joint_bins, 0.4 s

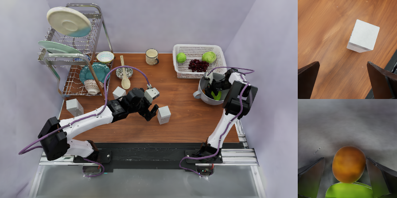R joints -23 124 90 -58 -44 -87, 399 -374 38, 24 65 -72, 91 -42 -7, 77. L joints -53 77 54 -14 2 -1, 227 -6 168, 45 -66 -60, -80 -59 5, 86. Camera -160 5 965, 48 -1 -88, 0 -100 1

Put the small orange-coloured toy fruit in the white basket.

128 128 127 129 128 128 227 122 166 175 100 144 148 255
